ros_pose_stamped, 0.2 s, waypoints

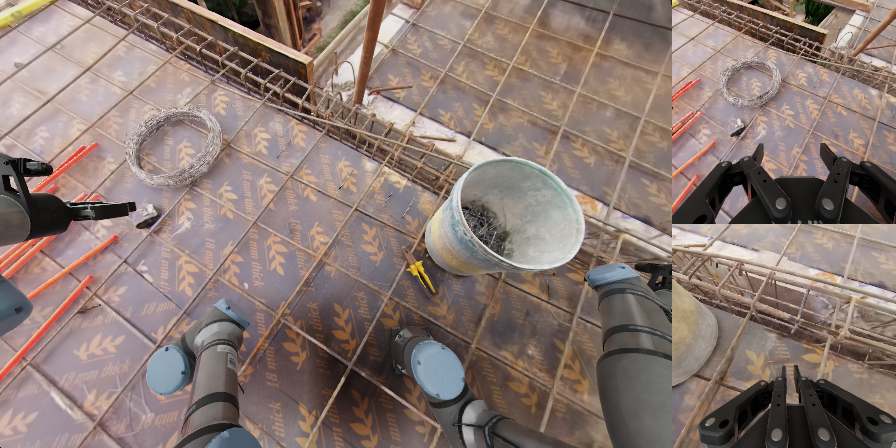R 219 -887 136, 40 -10 -91, -20 -98 1, 15. L 376 397 426, 48 -1 -88, -3 -100 0, 87. Camera 178 -109 886, 30 2 -95, -1 -100 -3
right_pose: {position: {x: 0.2193, y: -0.8865, z: 0.1356}, orientation: {x: 0.972, y: -0.098, z: 0.209, w: 0.028}}
right_gripper: {position: 0.0148}
left_pose: {position: {x: 0.3759, y: 0.3972, z: 0.4256}, orientation: {x: 0.969, y: -0.017, z: 0.248, w: 0.002}}
left_gripper: {position: 0.0869}

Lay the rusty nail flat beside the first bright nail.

right_pose: {position: {x: 0.1798, y: -0.8617, z: 0.0583}, orientation: {x: 0.975, y: -0.074, z: 0.209, w: 0.015}}
right_gripper: {position: 0.0147}
